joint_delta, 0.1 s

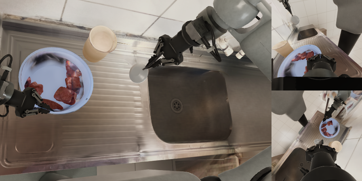R joints 80 46 -102 100 48 -7 -84, 387 -153 434, -15 18 -97, 82 57 -2, 6. L joints 150 21 -85 -111 -37 -16 42, 284 94 208, -16 -81 -57, -95 29 -14, 5. Camera 139 213 1020, 25 -46 -85, -7 -89 46

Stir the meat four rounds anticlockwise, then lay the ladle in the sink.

R484496488492477496511494 L500500500500500500500495
